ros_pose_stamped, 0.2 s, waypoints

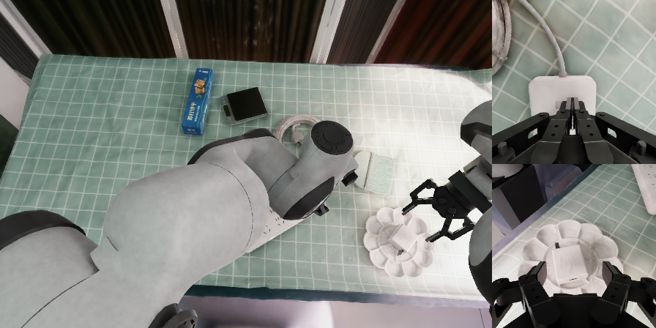R 393 -425 68, -40 57 -71, 83 56 -2, 68. L 456 -163 52, -2 -2 -100, -86 -51 3, 1. Camera 209 -24 860, 40 1 -92, 0 -100 -1
right_pose: {position: {x: 0.3931, y: -0.4254, z: 0.0680}, orientation: {x: -0.438, y: -0.816, z: -0.170, w: 0.338}}
right_gripper: {position: 0.0678}
left_pose: {position: {x: 0.4560, y: -0.1626, z: 0.0519}, orientation: {x: 0.868, y: -0.496, z: -0.005, w: 0.012}}
left_gripper: {position: 0.0013}

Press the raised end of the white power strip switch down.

right_pose: {position: {x: 0.3778, y: -0.4418, z: 0.1057}, orientation: {x: -0.540, y: -0.749, z: -0.222, w: 0.312}}
right_gripper: {position: 0.0677}
left_pose: {position: {x: 0.4551, y: -0.1596, z: 0.0565}, orientation: {x: 0.869, y: -0.495, z: -0.007, w: 0.010}}
left_gripper: {position: 0.0004}
